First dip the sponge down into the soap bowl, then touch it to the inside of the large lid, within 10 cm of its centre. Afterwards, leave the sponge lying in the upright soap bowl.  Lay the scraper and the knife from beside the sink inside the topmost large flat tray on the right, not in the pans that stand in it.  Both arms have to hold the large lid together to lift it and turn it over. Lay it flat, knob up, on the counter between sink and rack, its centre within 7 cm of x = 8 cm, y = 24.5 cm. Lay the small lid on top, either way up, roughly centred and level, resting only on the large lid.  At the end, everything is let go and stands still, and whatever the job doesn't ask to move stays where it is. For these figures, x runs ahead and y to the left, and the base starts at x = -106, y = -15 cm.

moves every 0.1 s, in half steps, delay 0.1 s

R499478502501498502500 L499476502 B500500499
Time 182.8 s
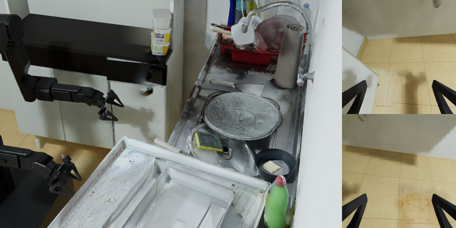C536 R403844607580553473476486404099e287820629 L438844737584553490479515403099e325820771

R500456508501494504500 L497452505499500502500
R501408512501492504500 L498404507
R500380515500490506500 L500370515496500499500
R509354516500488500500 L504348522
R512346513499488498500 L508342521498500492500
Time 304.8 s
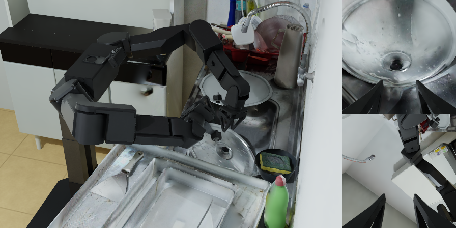C536 R527717581526491596437574524043e443689525 L557785625481597486573523564049e529709695

L493508477
L491512477
L490514478501504502500
L490518480
L491516484
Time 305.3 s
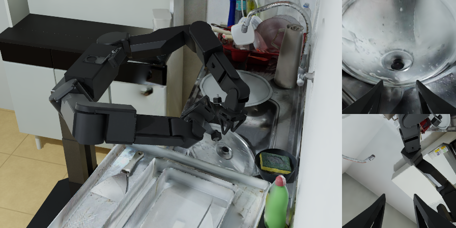C536 R527717581526491596437574524043e443689525 L557786622481597486574523563049e529709693

L492510486
L492506488
L493506490
L490506488
L493506490
L493504492
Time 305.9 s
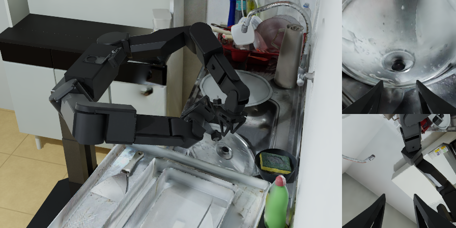C536 R527717581526491596437574524043e443689525 L556787621481597487574523563049e529710692

L496504495
hold
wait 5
L498514499501500502500
L494530495
L491548492502500506500
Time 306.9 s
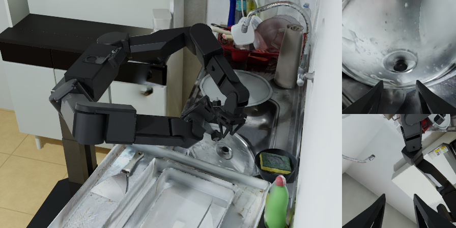C536 R527717581526491596437574524043e443689525 L555788620480597486574524563049e530711690

L491548492502502506500
L496542495
L499532498501500502500
L499528498
L499522498
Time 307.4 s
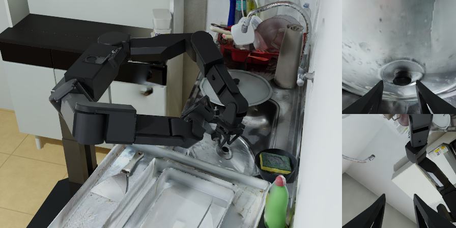C536 R527717581526491596437574524043e443689525 L553799618476596487573527563049e531718687

L498520499
L499518498502500499500
L499522498
L497524497502502501500
L498522499e502524499
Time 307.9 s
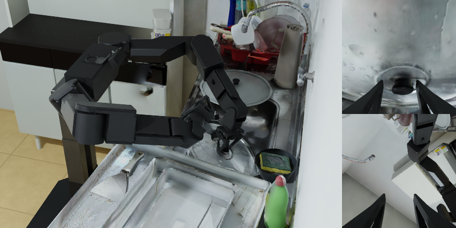C536 R527717581526491596437574524043e443689525 L553803617475596487573528563049e531720685

L494522502e502524501
L490516503
L491516505
L491514505
L491514505
L491514505
L491514505501502502460
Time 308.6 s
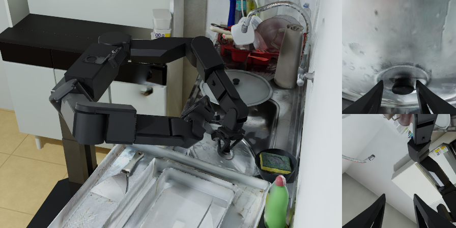C536 R527717581526491596437574524043e443689525 L554803617476596487573527563049e531722685

L491514505501502502460
L488512503501502502464
L488510501501502502468
L486510502501504504468
L488510501501504502468
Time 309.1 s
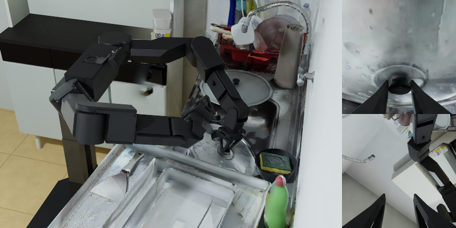C536 R527717581526491596437574524043e443689525 L555803618476596487572526564033e531720686

L488510501
L488510503
L488508503
L488508503
L500500500500500500490
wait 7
L501484504
L502468508
L503436518500498494490
L510408526499494488490
L519388538495488474490
L521388544489480463490
L506396548491484463490
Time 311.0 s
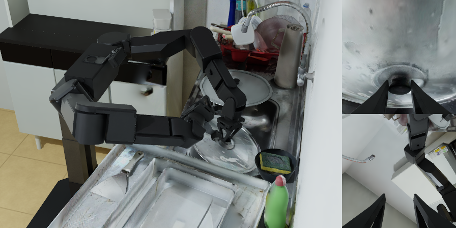C536 R527717581526491596437574524043e443689525 L556792623488598487569518570033e530712693

L497402547494486466490
L500402544494486464490
L503400545493486462490
L508418558494490473490
L511440566495498483490
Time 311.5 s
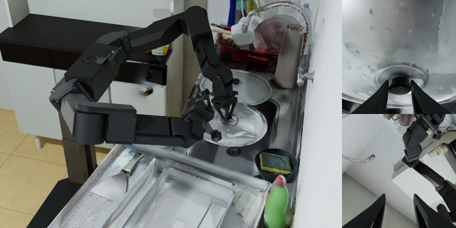C536 R527717581526491596437574524043e443689525 L556774635517597484560502580033e525698709

L518458563496496487490
L522466569497496490490
L522470571498498492490
L524470583498496494490
L522472560498496494490e478504560
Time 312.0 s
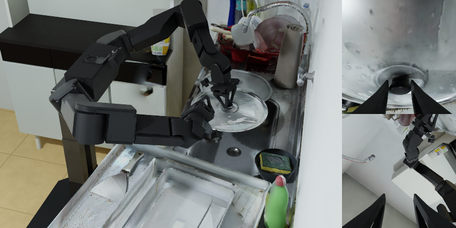C536 R527717581526491596437574524043e443689525 L559770650522596483560501580033e520696723

L520472557498496494490e477508559
L517474558494500495490
L520478577
L520480561497494497490
L521474558498496494490
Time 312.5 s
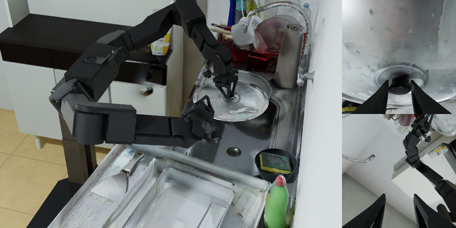C536 R527717581526491596437574524043e443689525 L562770666522596483559501580033e515699737

L525470564498498494490e470512556
L532466582496494493490e462518569
L528472561492492494490
L528480561496492495490
L528478567498496494490
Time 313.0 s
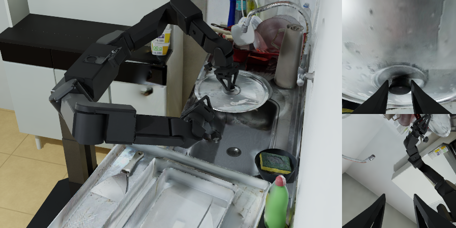C536 R527717581526491596437574524043e443689525 L564769679522596483562500579033e509703749

L532478589499492496490
L531474572496490495490
L534472567496490493490e470516540
L531472570498496492490e468518540
L535478586494492493490
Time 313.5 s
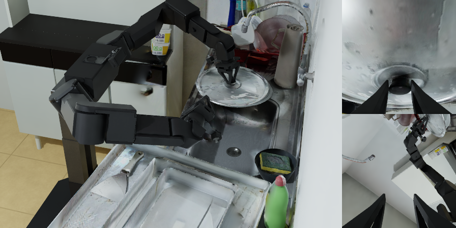C536 R527717581526491596437574524043e443689525 L566769692521596484562500578033e504705756

L528482569496490495490
L527492563498490494490
L525502564498494494490
L524508576497492497490
L524502568499490496490
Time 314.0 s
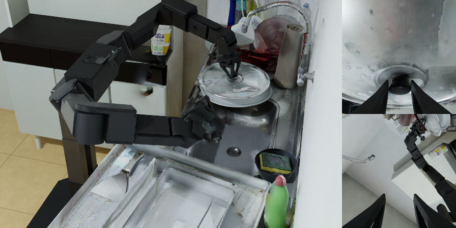C536 R527717581526491596437574524043e443689525 L570770705522596482562500578033e499709762

L521504550499490496490
L516506533499494496490
L514508535499494496490
L514504535498494494490
L514502533499494496490
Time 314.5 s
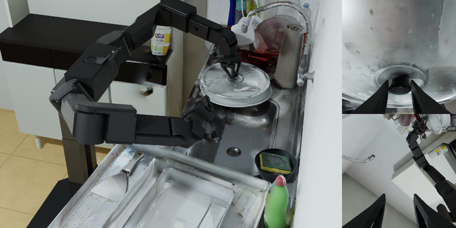C536 R527717581526491596437574524043e443689525 L572776713522596483561500579033e498711764

L513496525499494496490
L514496521499494496490e492510509
L511496518498494494490e492512509
L511498516496494495490
L507502517
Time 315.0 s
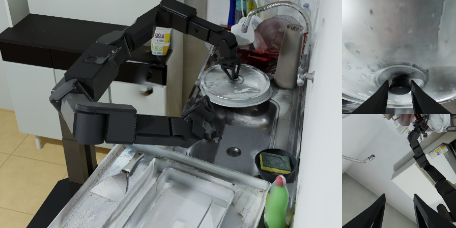C536 R527717581526491596437574524043e443689525 L572778714523596483560500580033e498713764

L505502517
L504498515
L505498517
L504498515
L505498517
L504498515
L504498515
L504498513
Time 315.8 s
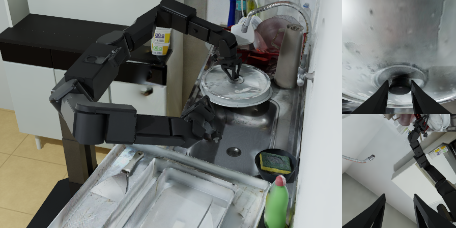C536 R527717581526491596437574524043e443689525 L573778715524595482560500580033e498713765

L505498509
L501498504
L501498502
hold
L501498502500500500514
L500498500500500500514
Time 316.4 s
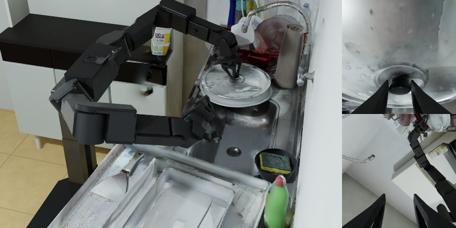C536 R527717581526491596437574524043e443689525 L573778716525595482559500581033e497713765

L501500502500500500513
hold
L501498498
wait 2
L499480498
L496462499
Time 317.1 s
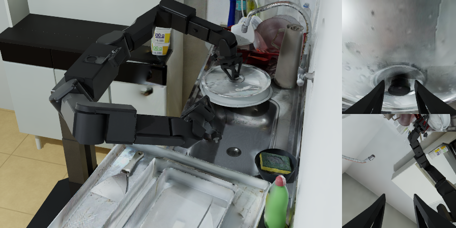C536 R527717581526491596437574524043e443689525 L573778717524596483559500581045e497713766

L496436499
L492426500
L491410496
L486402494
L488410493495502497500
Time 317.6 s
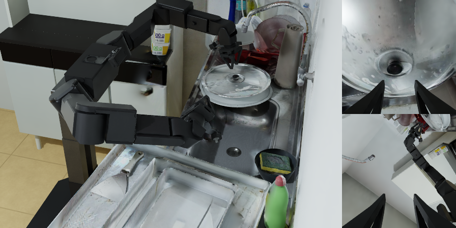C536 R527717581526491596437574524043e443689525 L572764720523596486557498582045e493710767

L490424493495504497500
L493458490
L497480488
L497494490
L497494490
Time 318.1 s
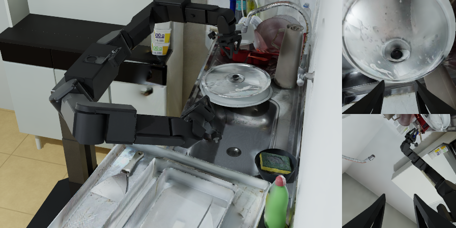C536 R527717581526491596437574524043e443689525 L570753720524596484558498581045e491708768

L497494490
L497494490
L498496492
L498498494
L499498496
hold
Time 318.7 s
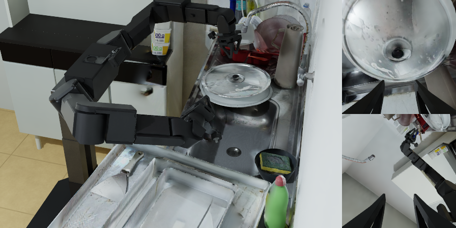C536 R527717581526491596437574524043e443689525 L570752720524596483558499581045e491708768

hold
hold
hold
hold
hold
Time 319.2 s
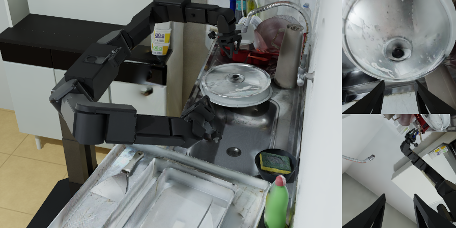C536 R527717581526491596437574524043e443689525 L570752720524596483558500581045e491708768

hold
hold
hold
hold
hold
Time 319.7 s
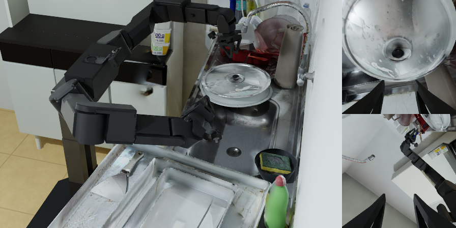C536 R527717581526491596437574524043e443689525 L570752720524596483559500581045e490708768

done
